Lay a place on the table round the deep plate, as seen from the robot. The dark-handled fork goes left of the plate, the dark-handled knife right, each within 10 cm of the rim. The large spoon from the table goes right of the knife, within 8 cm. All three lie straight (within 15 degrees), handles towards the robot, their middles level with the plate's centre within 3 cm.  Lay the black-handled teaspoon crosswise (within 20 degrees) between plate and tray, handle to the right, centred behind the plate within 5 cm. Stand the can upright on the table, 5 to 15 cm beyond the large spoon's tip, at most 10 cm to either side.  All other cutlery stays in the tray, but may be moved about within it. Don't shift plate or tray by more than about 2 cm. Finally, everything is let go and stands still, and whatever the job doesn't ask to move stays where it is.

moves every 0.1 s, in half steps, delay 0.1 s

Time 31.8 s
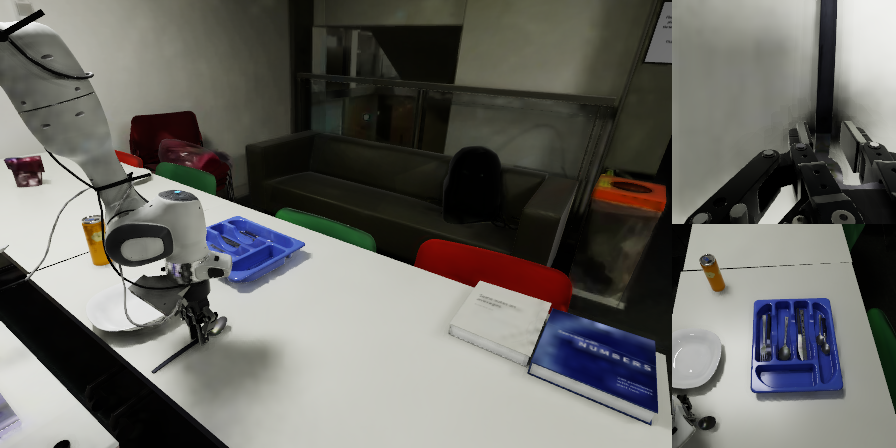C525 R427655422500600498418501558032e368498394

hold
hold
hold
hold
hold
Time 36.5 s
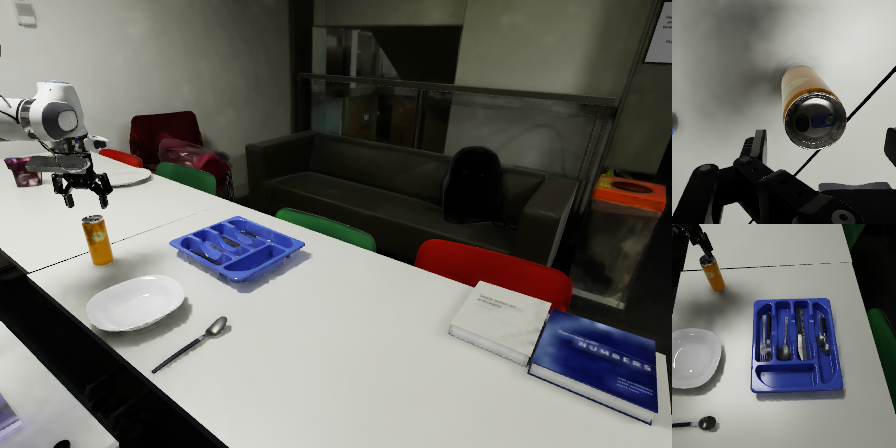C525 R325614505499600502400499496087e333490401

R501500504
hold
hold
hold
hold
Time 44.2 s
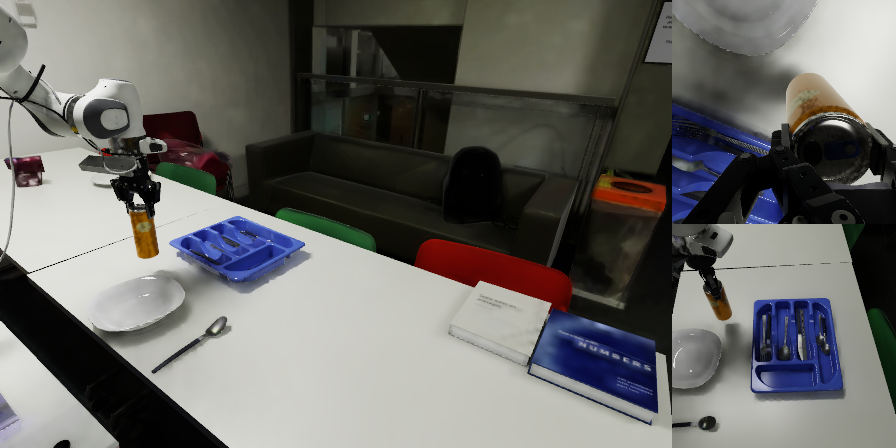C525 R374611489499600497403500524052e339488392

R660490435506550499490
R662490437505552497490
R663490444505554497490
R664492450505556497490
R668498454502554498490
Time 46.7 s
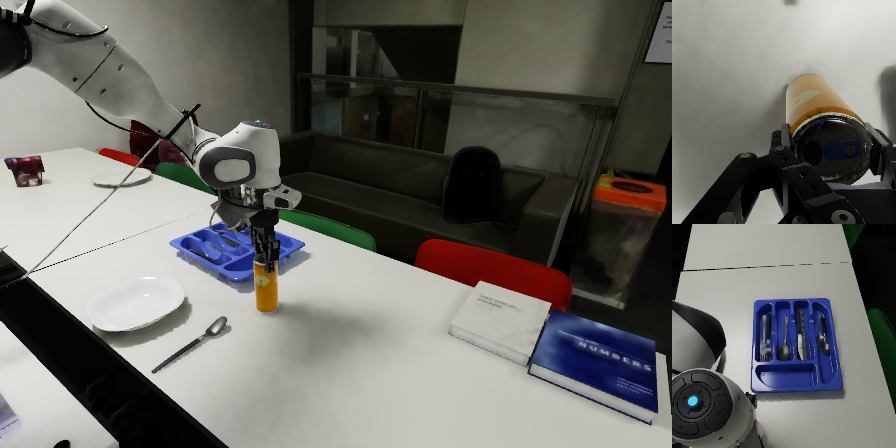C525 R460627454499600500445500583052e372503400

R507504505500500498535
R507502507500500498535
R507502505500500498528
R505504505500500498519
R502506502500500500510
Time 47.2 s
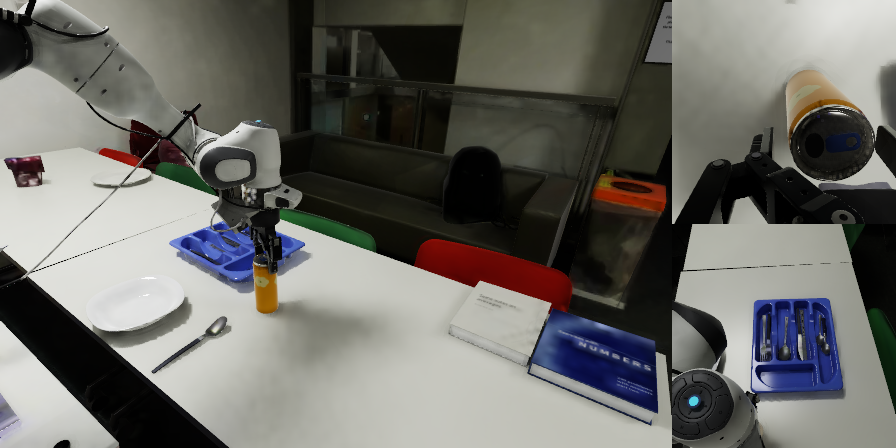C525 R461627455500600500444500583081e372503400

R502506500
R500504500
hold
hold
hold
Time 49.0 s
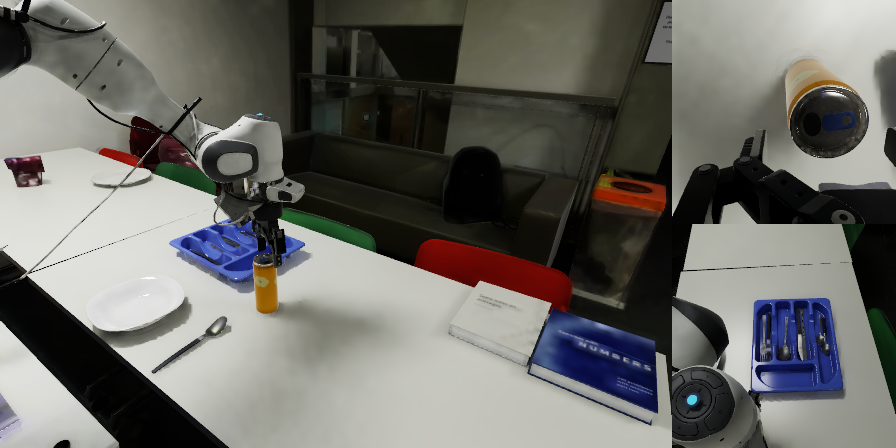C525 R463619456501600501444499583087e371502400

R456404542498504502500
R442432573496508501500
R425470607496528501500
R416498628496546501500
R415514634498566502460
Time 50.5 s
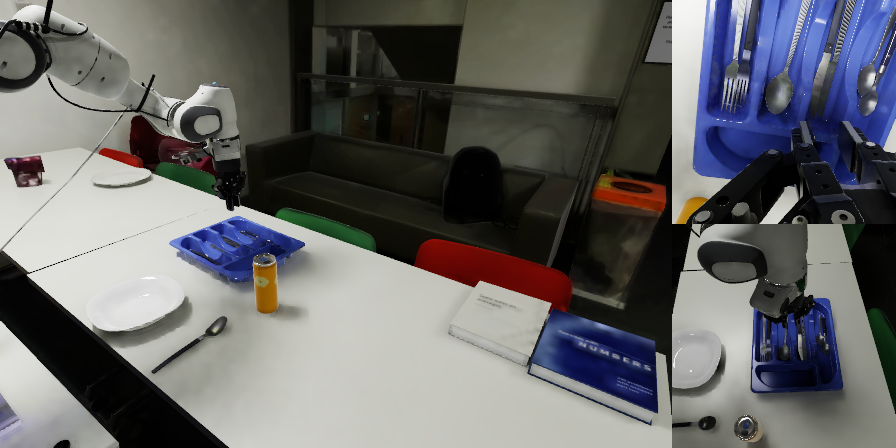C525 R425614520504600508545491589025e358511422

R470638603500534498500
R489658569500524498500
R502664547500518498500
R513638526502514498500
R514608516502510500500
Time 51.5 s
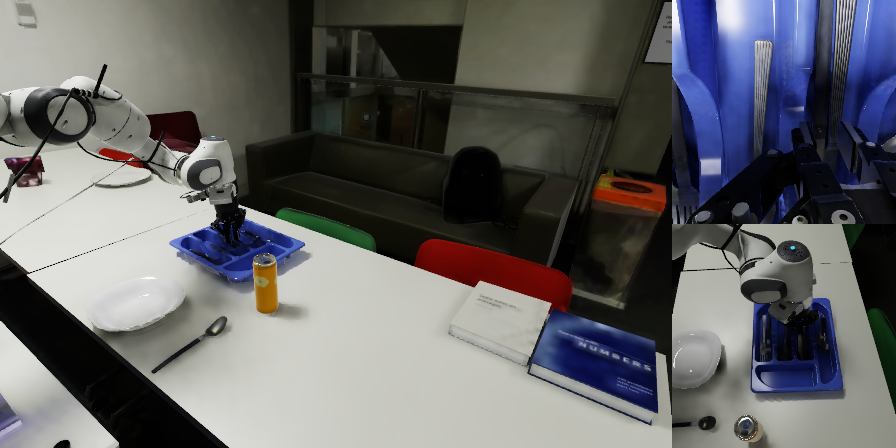C525 R419651535506599508559490580025e359536438

R506502503502508502500
R506504503500508502500
R504506501500508502500
R502506500500506502500
R500504500
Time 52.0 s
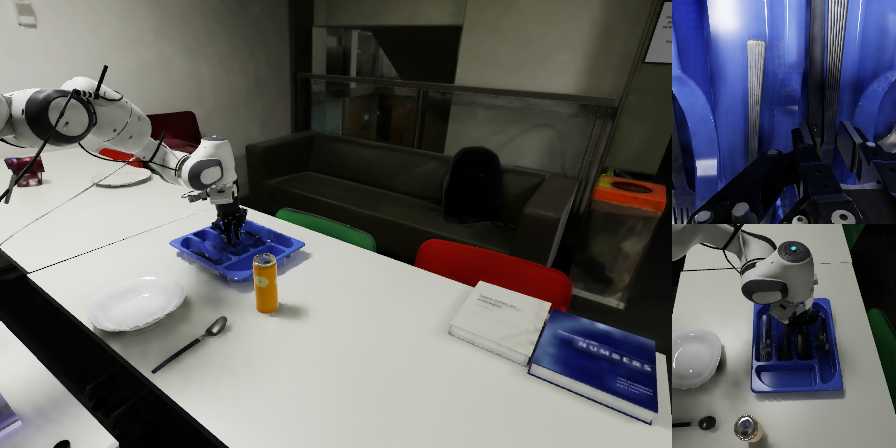C525 R420651536507599508560489579025e359536438

hold
hold
R496498499
R496498497
R498500498
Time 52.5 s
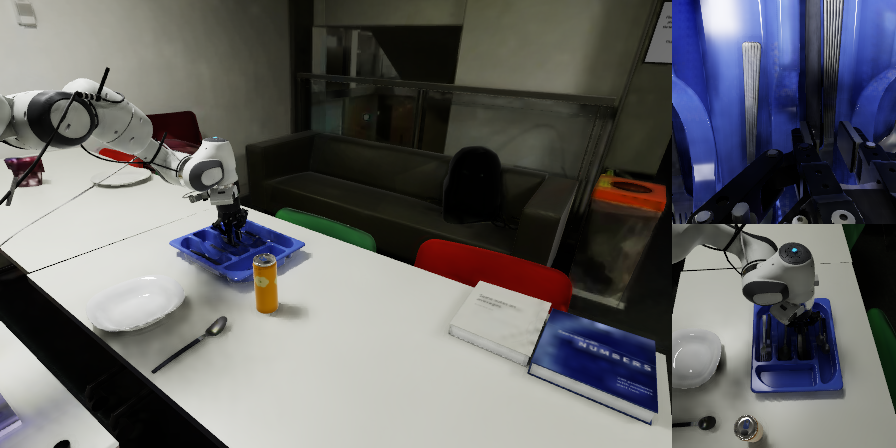C525 R420652536506599509562489578025e360537438

R499500496
hold
hold
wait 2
R502504500498494498500
R502510500498488498500
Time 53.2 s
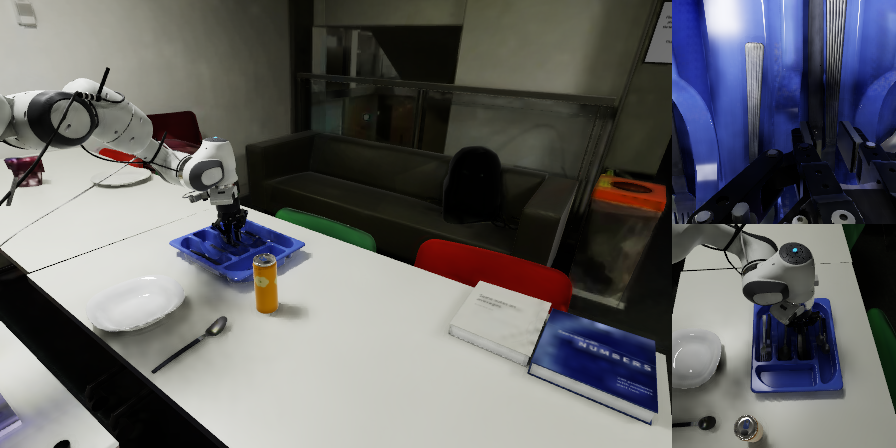C525 R419652536506599508562490578025e360537438

R502514502500490498500
R502518502500492500500
R504518503502492500500
R505516505502494500500
R505514505502494498500
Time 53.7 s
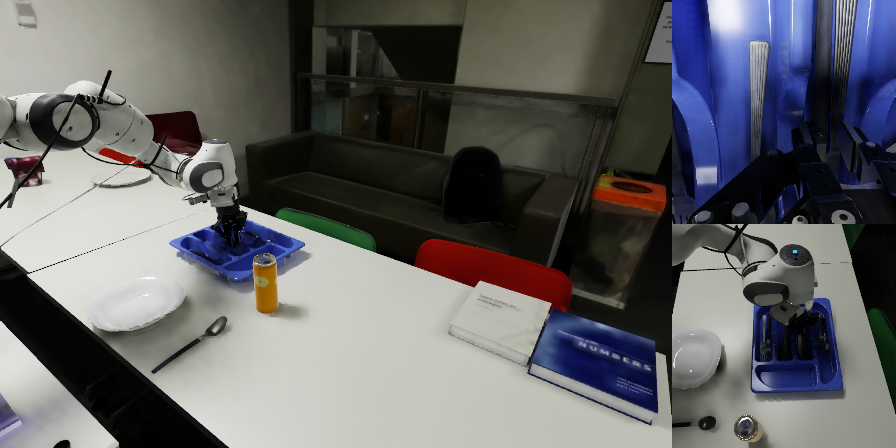C525 R419654535506600507560491579025e360538439

R503512505502494498500
R501510504502494498500
R501510504502494498500
R502508502502494498500
R502508502502494498500
R500508502502494498492
R500510502502494498492
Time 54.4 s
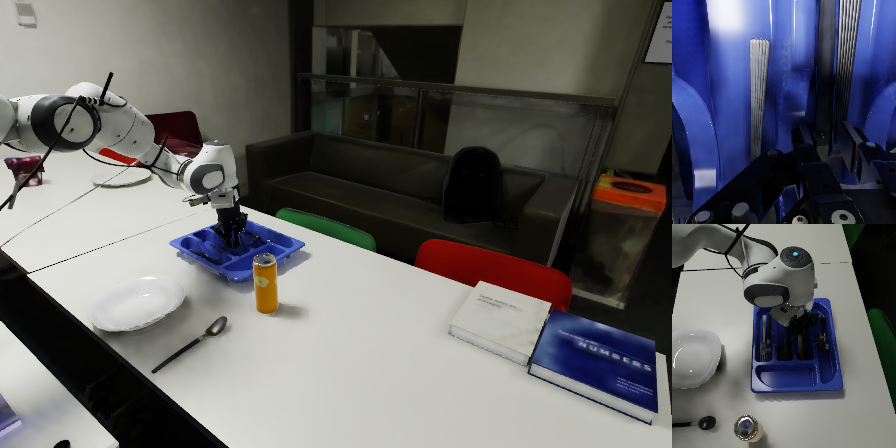C525 R419655535506600507560491579024e360539439

R502510502502494498494
R500510500502494498500
R500510500502494498483
R500510500502494498483
R500510500502496498483
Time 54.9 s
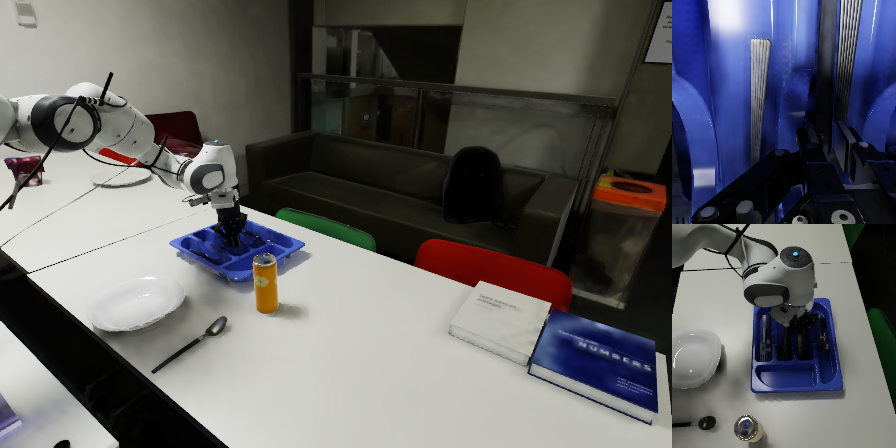C525 R419655535506600507559491580014e360539439

R498510498502498500489
R498510498500500500489
R498510498500500500489
R498510498
R498510498
R498510498
R498510498
R498510498
R498510498
R497502495
R497494494
R493470489
R492444487
R492414487
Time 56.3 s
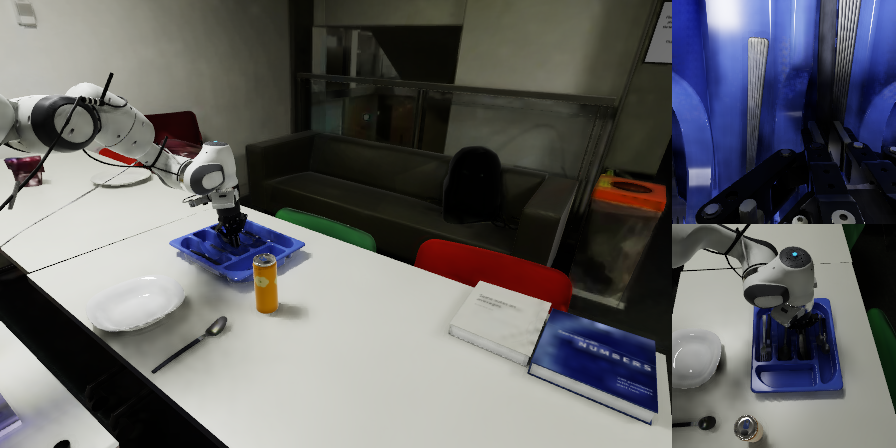C525 R420655536506599508558490581011e360538439

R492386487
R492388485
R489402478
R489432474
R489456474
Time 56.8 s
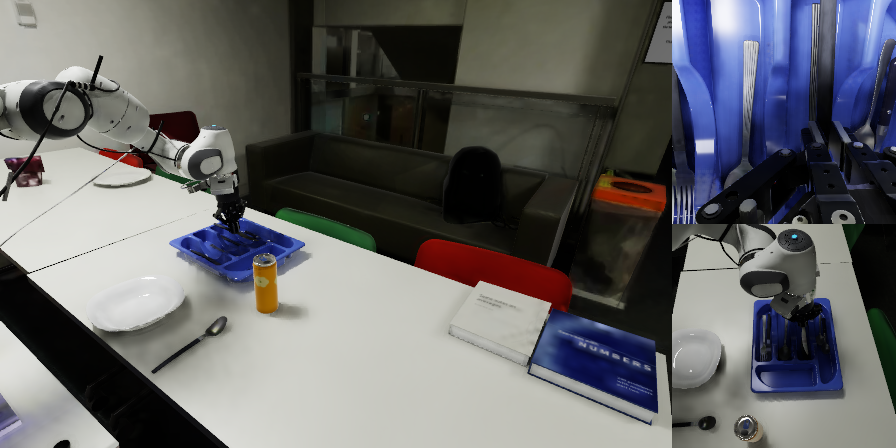C525 R420642537506599511557488581010e359532436

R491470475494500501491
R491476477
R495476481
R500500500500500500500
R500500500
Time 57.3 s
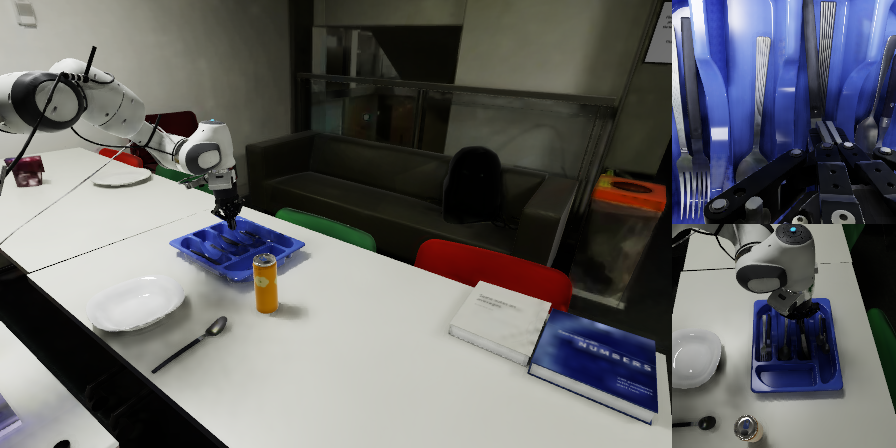C525 R419639535506599509557490581000e358529435

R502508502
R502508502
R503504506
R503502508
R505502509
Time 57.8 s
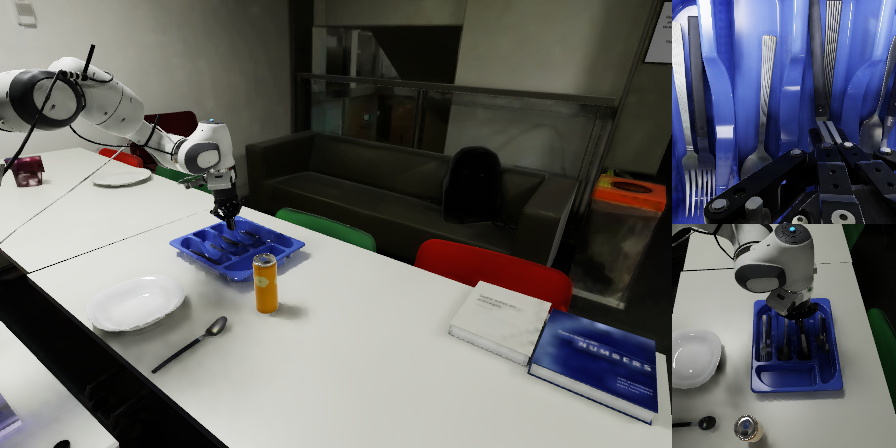C525 R418639534505600508557490581000e358528435

R505502509
R506510513500498500520
R508518515500496500520
R513538524498488502517
R518560531494482501509
R518572531496484501500
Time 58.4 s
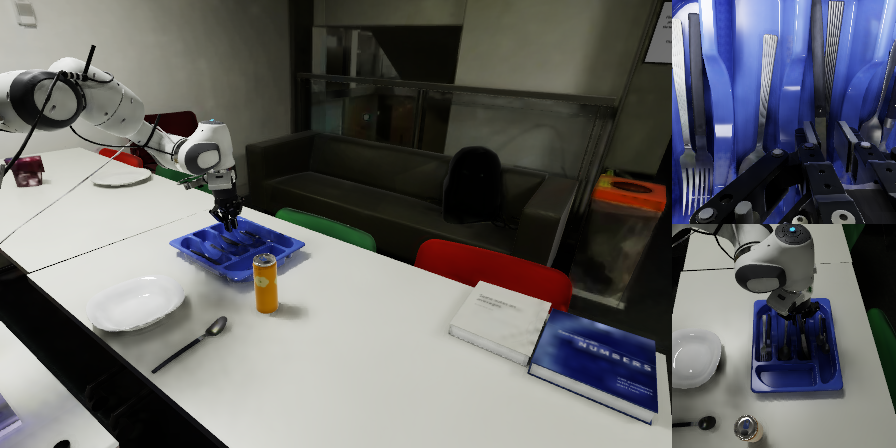C525 R419640534505600507555491583020e358529435

R519576527496490501500
R515566522
R514550518
R512532518
R510520517
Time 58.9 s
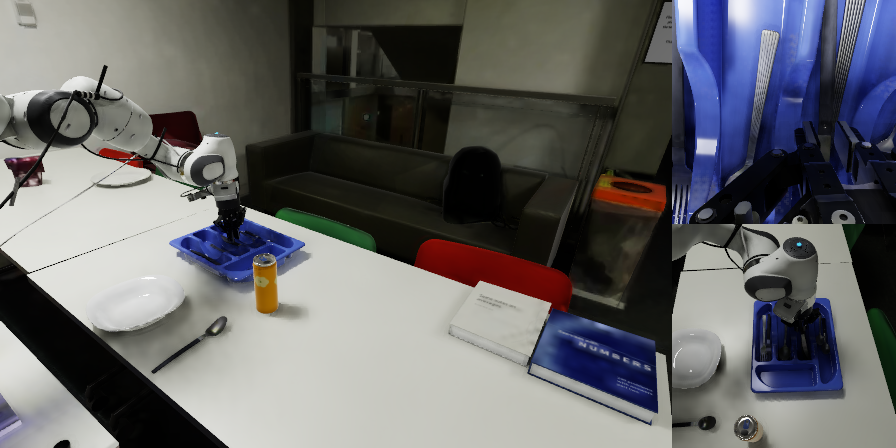C525 R420651535505600505550493586020e360538439

R510514517
R508512515
R508512513
R509512511
R507506511
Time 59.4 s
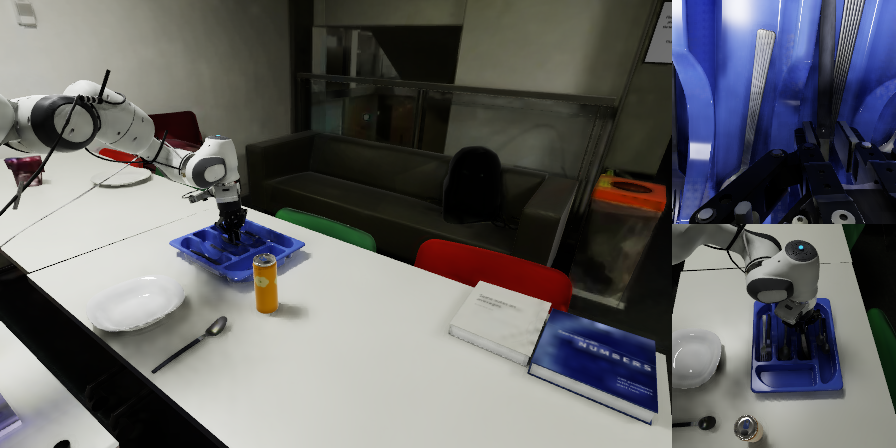C525 R420652536505600505550493586020e361539439

R505500511
R501494508
R497494506
R496496501
hold
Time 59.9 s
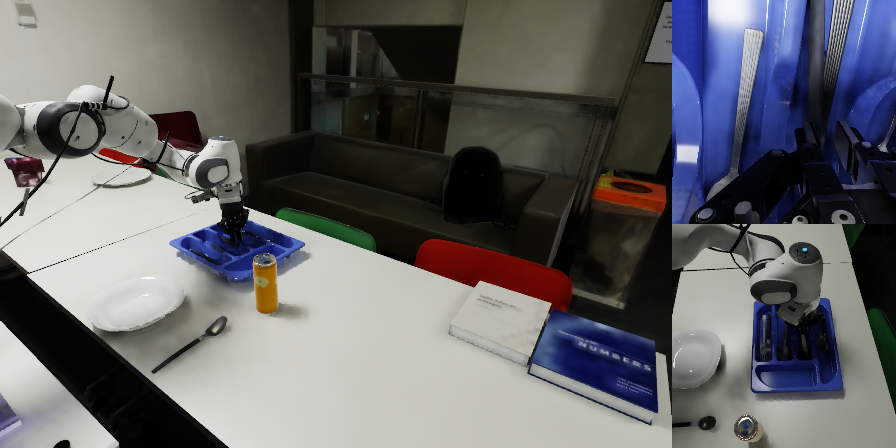C525 R421652538504600506550493586020e362542439

R499500496
R499500496
R499500496
R499500496
R499500496
R499500496
R499500496
R499500496
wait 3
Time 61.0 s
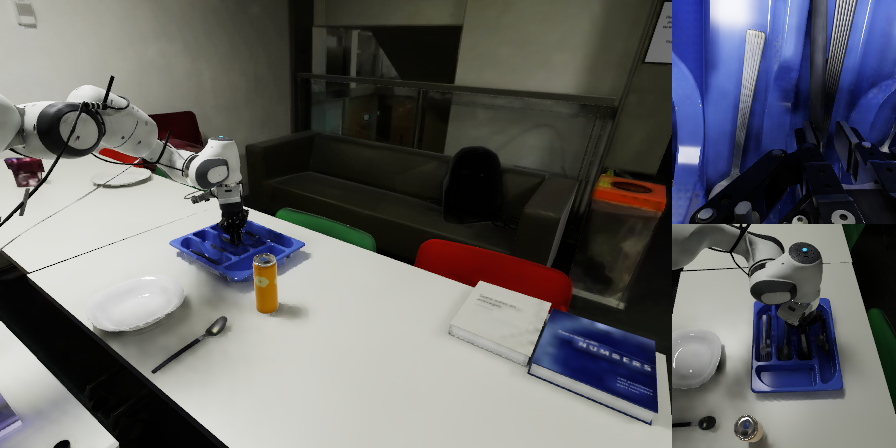C525 R421653538504600505550493587020e362542439

R500496500
R500496500
R499496496
R499496494
R499498494
R501500496
R502504498
R502508500
R502510502
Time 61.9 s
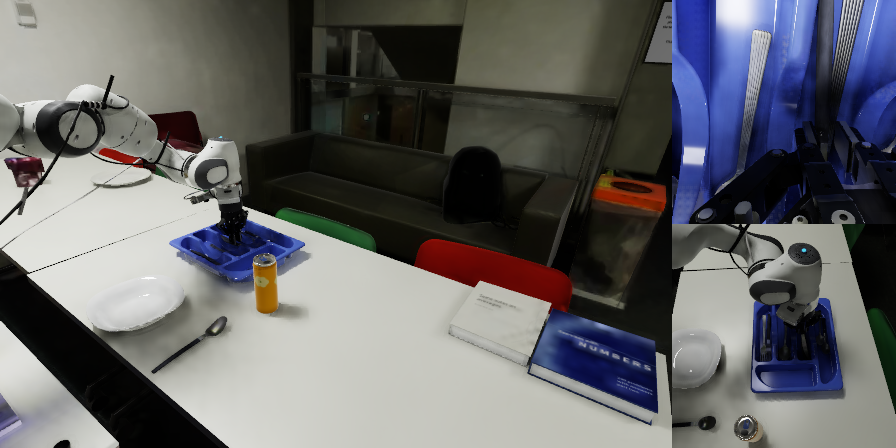C525 R420653537504600505550494587020e362542439

R504512503
R503512505
R505512505
R505512507
R505510507
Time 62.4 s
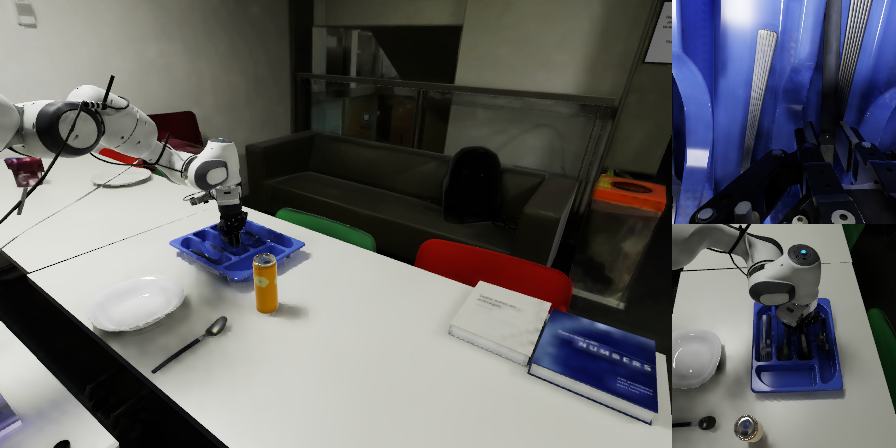C525 R420654536503600504550495587020e362542439

R507510509
R507508509
R507508509
R505508509
R503508506
R503506505
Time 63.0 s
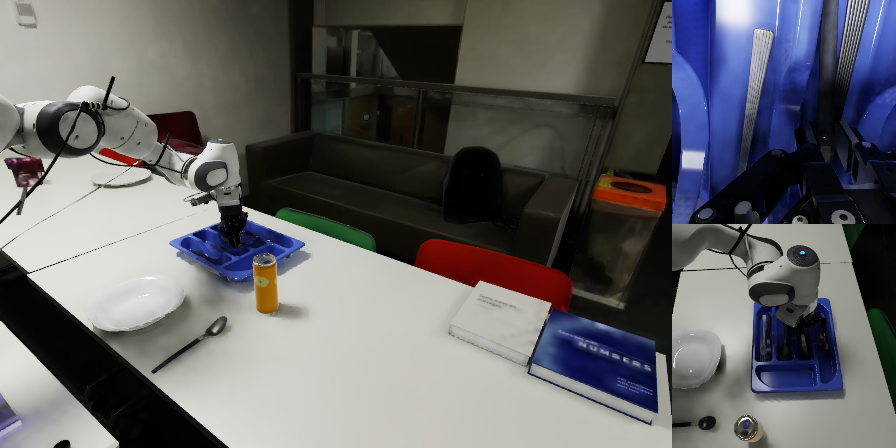C525 R420655536504600505550494586020e362542439

R502504502
hold
hold
R502502502500498500480
R502502502500498500480
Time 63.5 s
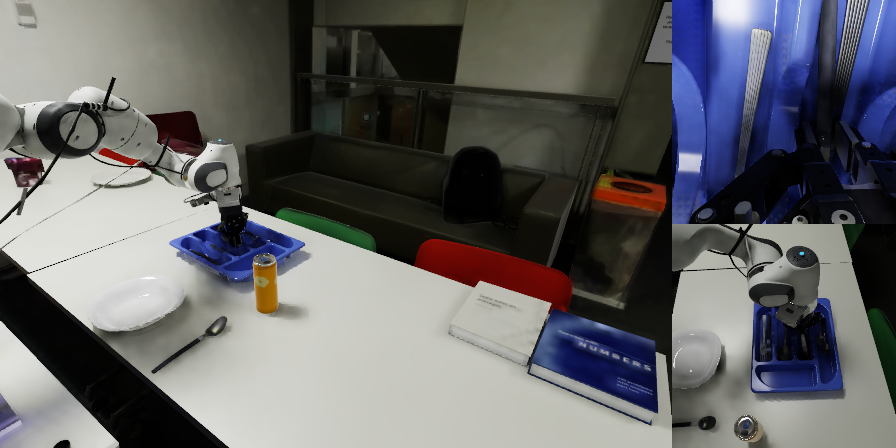C525 R420655537504600505550493587019e362542439

R500502502500500500482
R500502500500500502488
R500502500500500502488
R500502500500500502489
hold
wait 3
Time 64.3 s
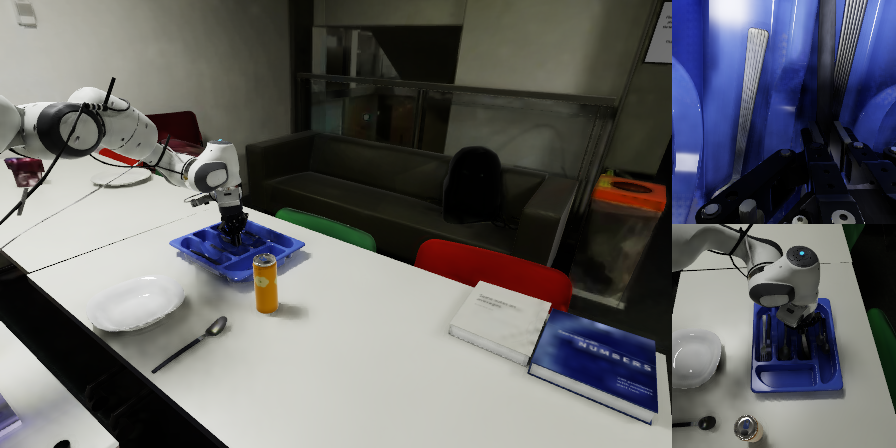C525 R421655537505600506550493587011e362542439

hold
R498502498
R498502498
R498502498
R498502498
R498502498
R498502498
R498502498
R498502498
R498502498
R497494495
R497486494
R495466491
R493448489
R493416489
R489386488
R488388486
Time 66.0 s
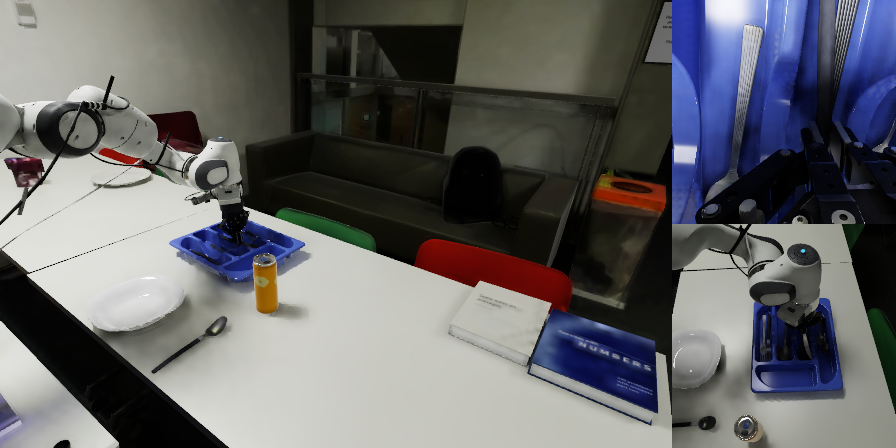C525 R422652538505600506550492586011e362541439

R484400484
R483432479
R483458477
R483474477
R485478478
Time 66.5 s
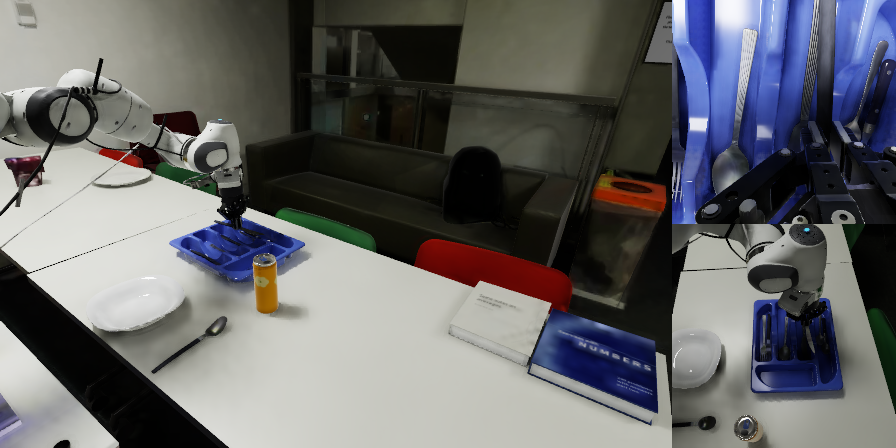C525 R422640539505600507550492586011e361535437

R485478480
R486476482
R486476482
R488482482
R492490487
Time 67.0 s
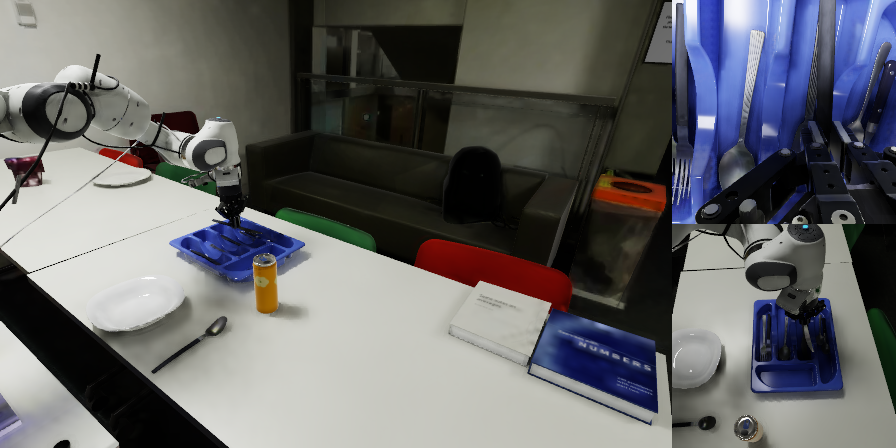C525 R421638537504600506550492586011e360533437

R497498492
R501504496
R502506500
R503506505
R503504506
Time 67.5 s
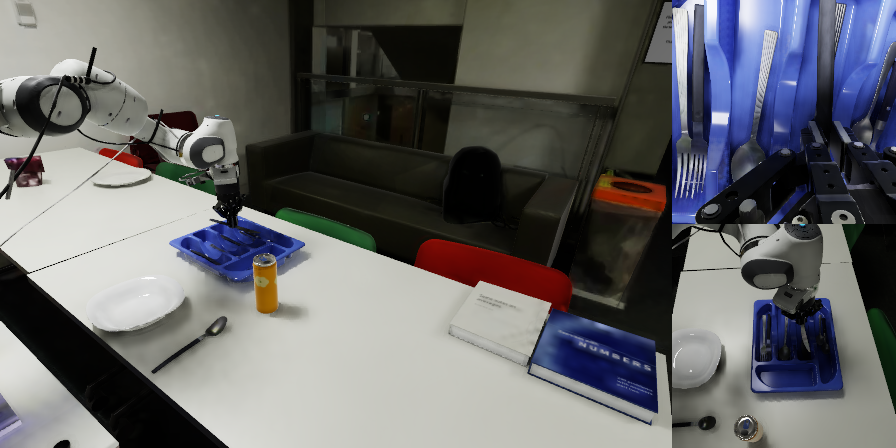C525 R420637535503600505550494587011e360531436

R503502506
R503502506
R503502506
R503502506
R503502506
R503502506
R505502507
R505502507
R503502506
R503504505
R503504505
R504504503
R502502502
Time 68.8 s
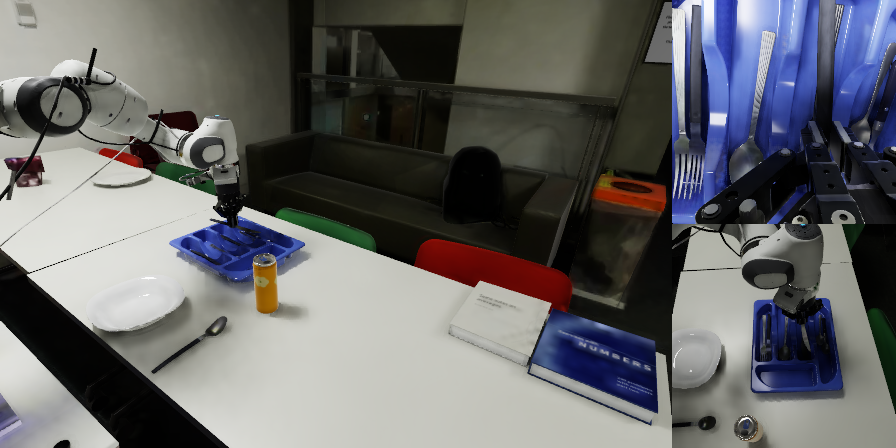C525 R420637536504600505550494587011e360531436

hold
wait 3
R500500486
R500500472
R495500433500492500490
R490498396498486500490
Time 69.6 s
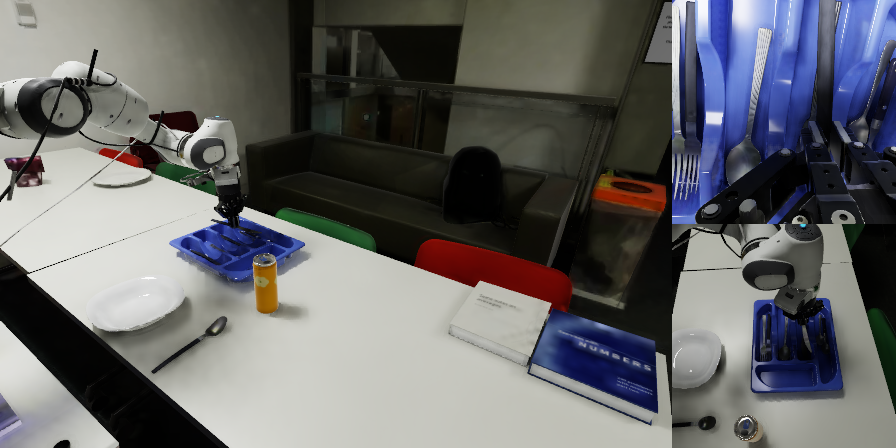C525 R421638535505600506549493587011e360530435

R480490348496470501490
R471480312496456501490
R464474289494438501490
R455472280494426503490
R447472281494416503490
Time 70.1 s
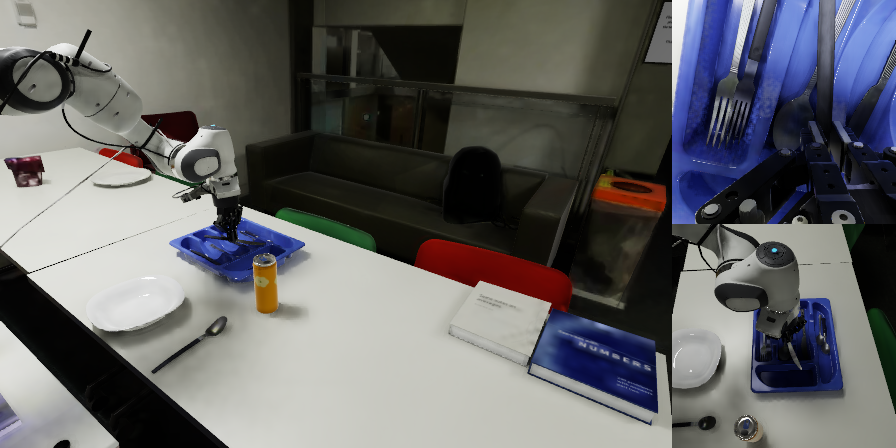C525 R424640513505600505528494596011e359517427

R442474286494408503490
R444474290494402501490
R445476297496400501490
R447476299496402501490
R451476299496404501490
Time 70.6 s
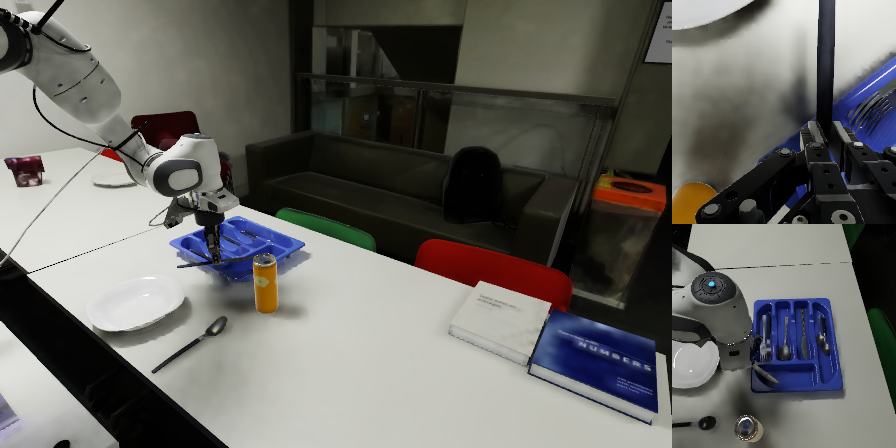C525 R421639478502600502472499596011e359501409

R453476300498410502490
R453476300498416502490
R454488302500430500490
R454498308500444500490
R457526341500460498490
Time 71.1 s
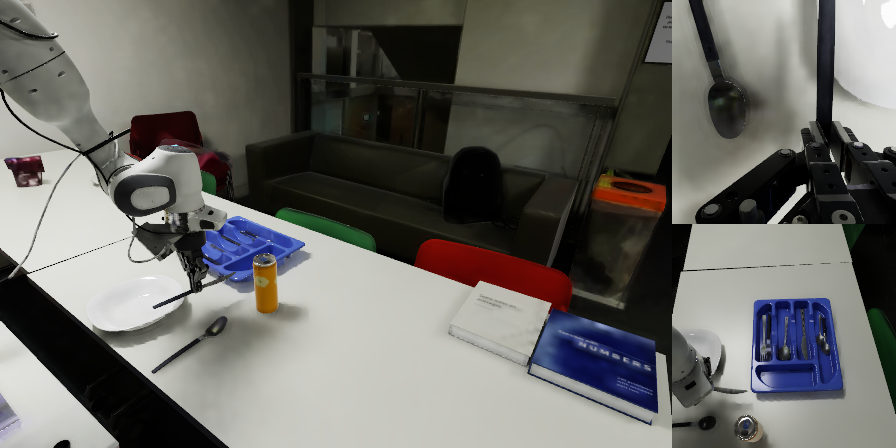C525 R418639444499600500428500570011e356492394

R461550374500472498490
R468568423500482498490
R473580458500488500490
R482572481500494500490
R487562492
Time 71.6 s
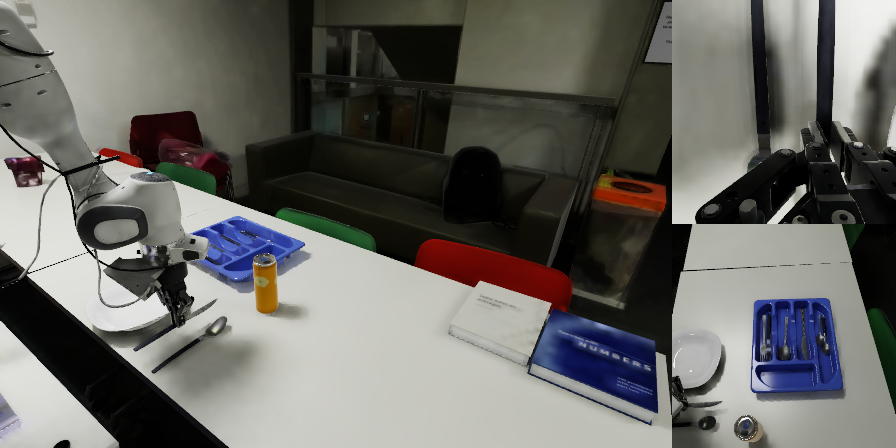C525 R415649425501600500419501558011e357491390

R490542499
R494526501
R496514501
R496506501
R494504499504498501521
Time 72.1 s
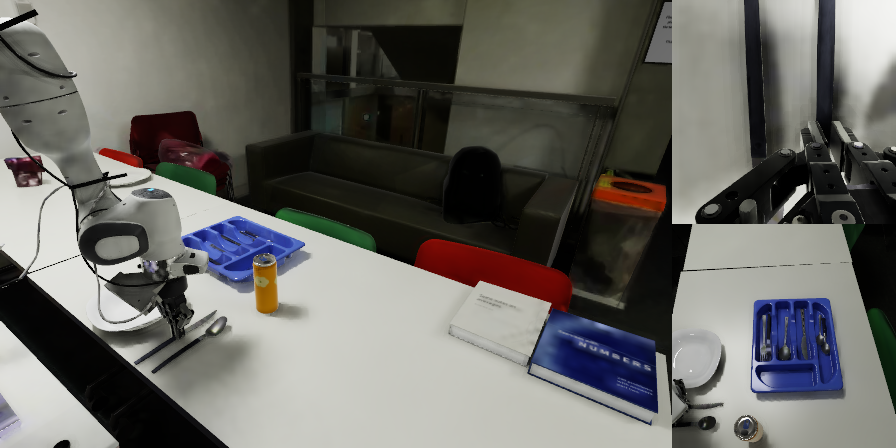C525 R414655425501600499418501558011e363495394

R494502499504498501521
R492502499502500502520
R492502499502500502512
R490502499
R492502499
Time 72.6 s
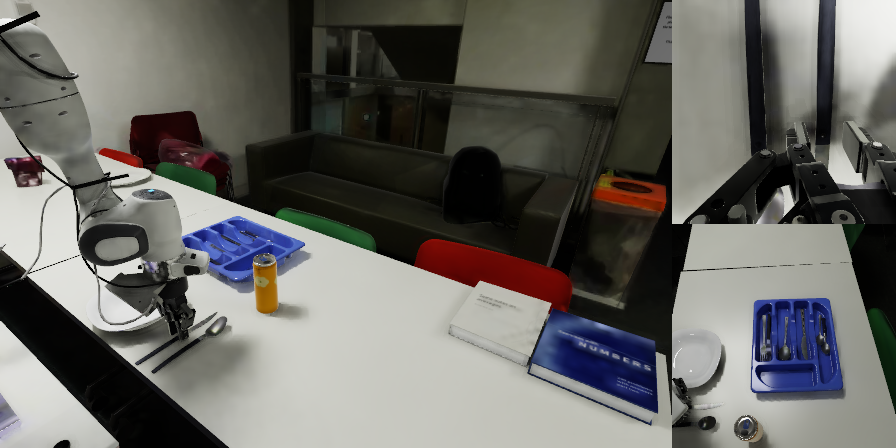C525 R414656425500600500418500558032e363495394

R494500497
R495500495
R496498497
hold
hold
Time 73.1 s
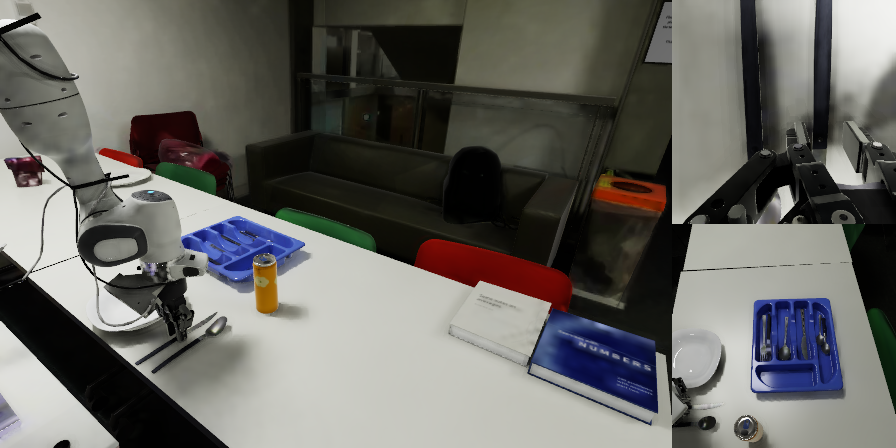C525 R413656425500600500418499557032e363495394

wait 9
R498484500
R498470500
R498434500500498500500
R498402500
R501388522498494502500
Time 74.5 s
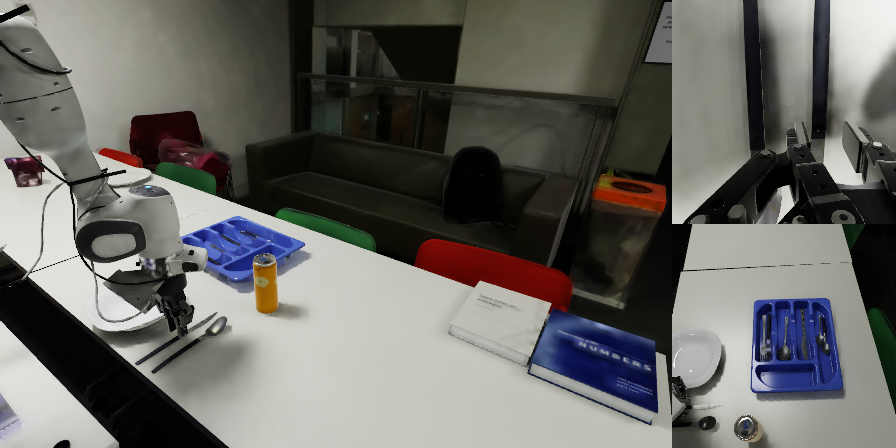C525 R414652425501600502418500557032e361493392

R506384543498492502500
R516408589498484500468
R529436629496478499468
R539470659496464499470
R547496674494454499480
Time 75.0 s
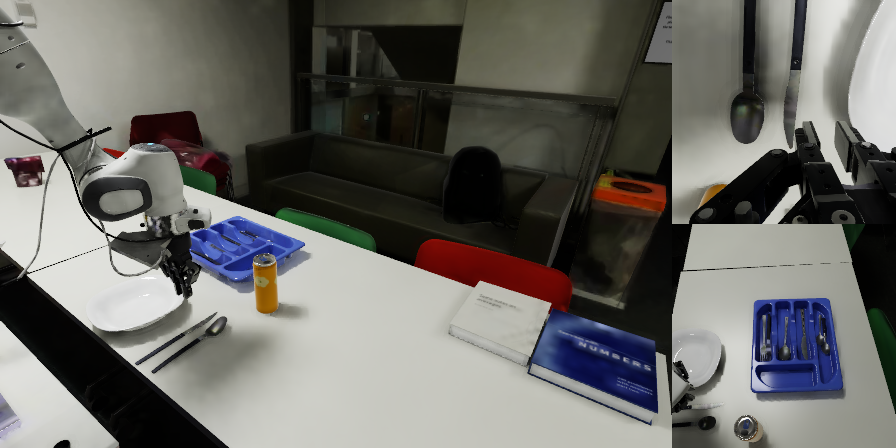C525 R416633439503600505412500548015e350488386

R554516679494440497489
R561528676494430497500
R563534674493422495500
R565534672493418495500
R565532672493414493500
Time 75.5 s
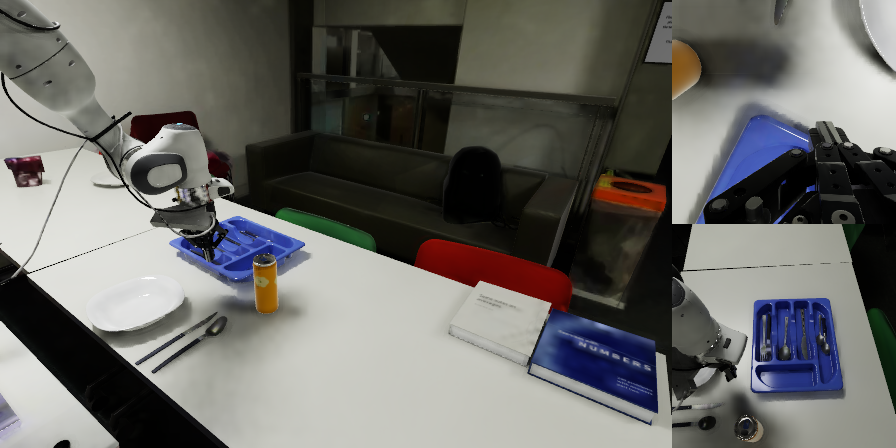C525 R423630471505600508401504510000e357494398

R565532674493414491500
R567532677493414489500
R566532679491416489500
R568534683491422489500
R569534687491428489500
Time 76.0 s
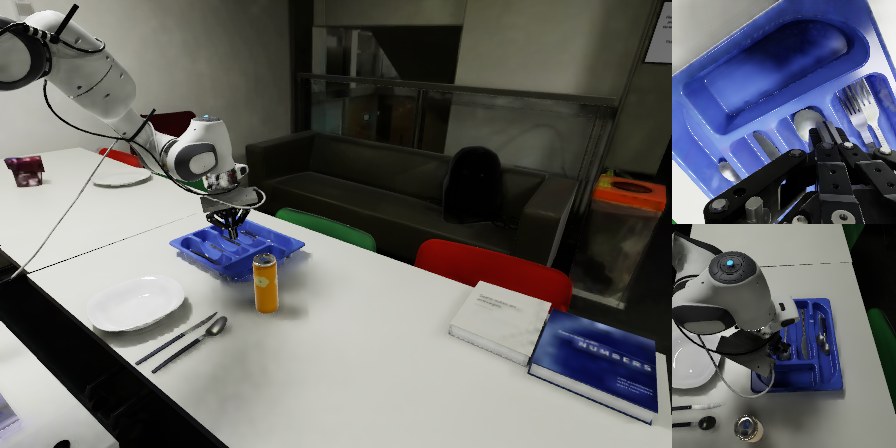C525 R432630506508599512413513453000e368509412

R571542689491440491500
R570550683493450491500
R560552639493468493500
R559572617495480493500
R555588598495486495500
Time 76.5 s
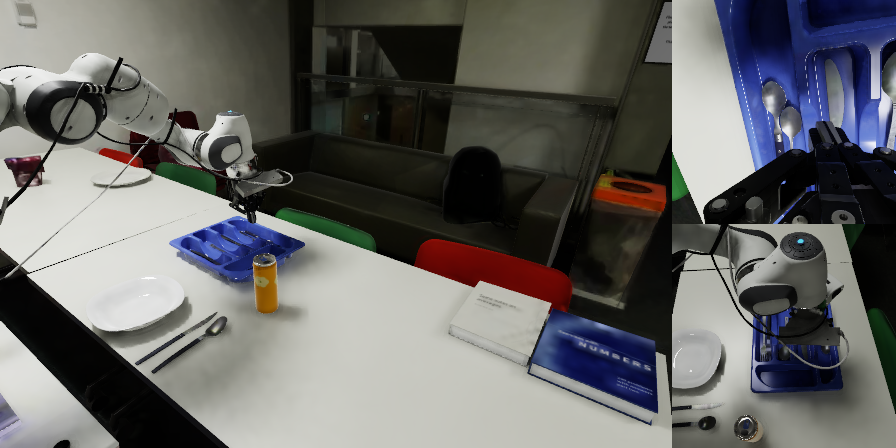C525 R438631532508599514430516430000e375529425

R545608571493490495500
R536624549495492495500
R530610528495496493500
R525590511495498493500
R520558503493498493500
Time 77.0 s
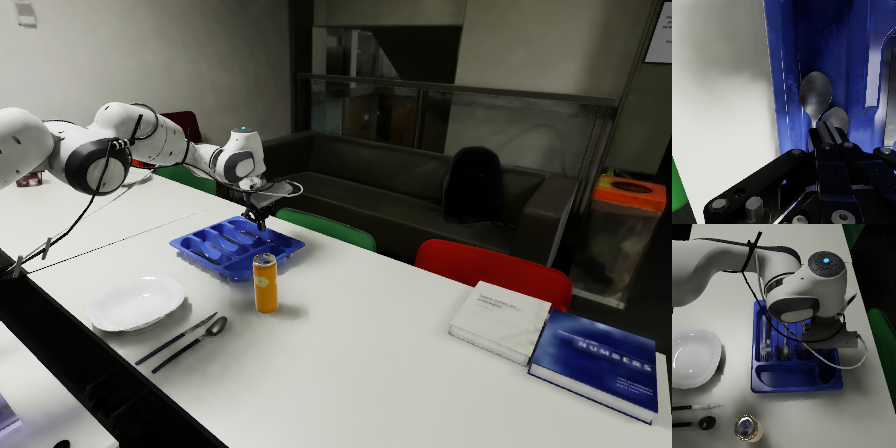C525 R442647544507599515434516426000e377554434

R514536498493500495500
R509524495493500495500
R507522495493500495500
R503524492493498495500
R501526490490498497500
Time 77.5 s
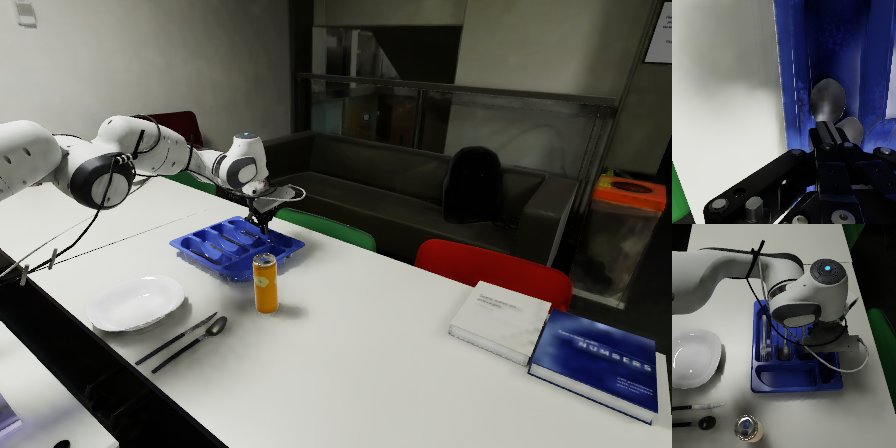C525 R444648544508599515435516426000e376561434

R503524492493500495500
R508512499
R510500501
R508492503
R506490501
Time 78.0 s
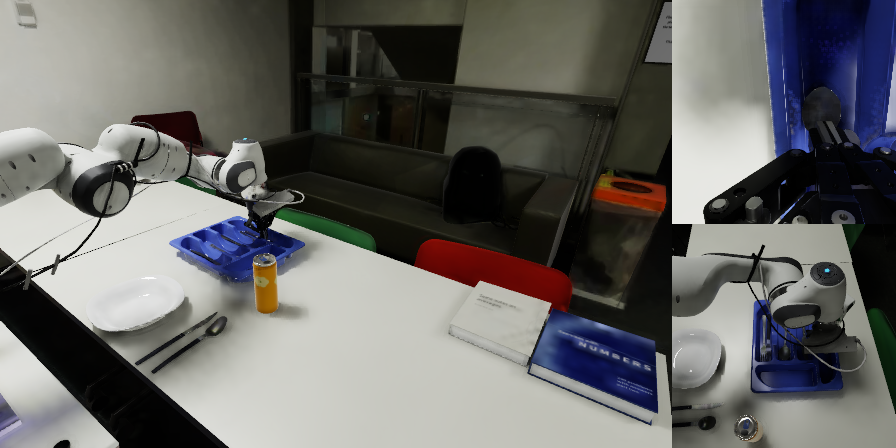C525 R444653543509599512436515425000e376565435

R502492500
hold
hold
R496502497
R498502498
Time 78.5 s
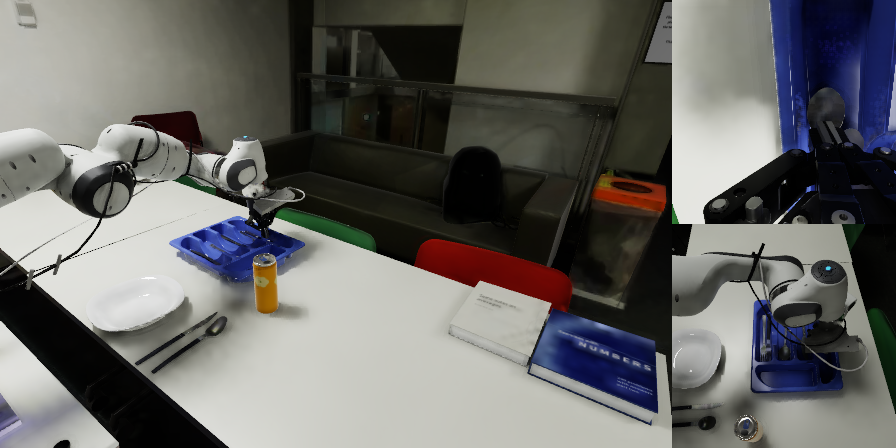C525 R444651544510599512435515425000e375565435

R498502498
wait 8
R504506501
R506512499502498500500
R508518497e502516498
R510522497
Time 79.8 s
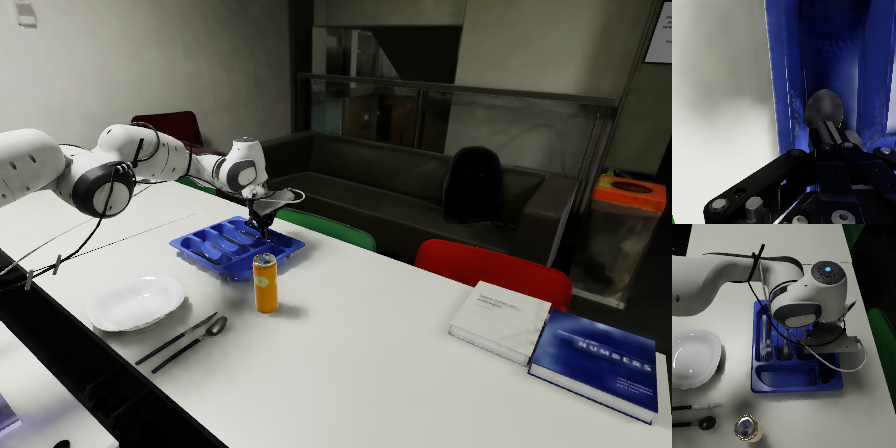C525 R444652543510599511435515426000e375565435

R510522497
R510518501
R508512503
R505508507
R505506507e500520498
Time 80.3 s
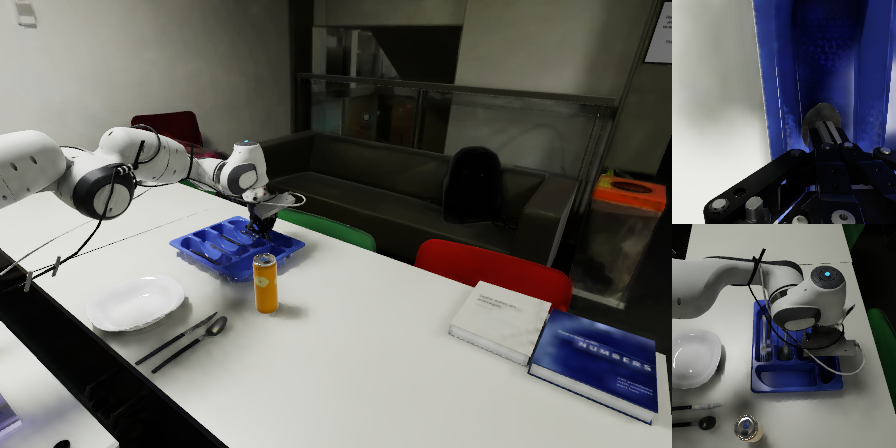C525 R445655541510599510435514426000e376566435

R505506507e500520498
R507506505504494501500e502518498
R510506501504492503500e505518497
R517506494502490502500
R524506485502490502500
R530506476499488504500
R532506470499488504500
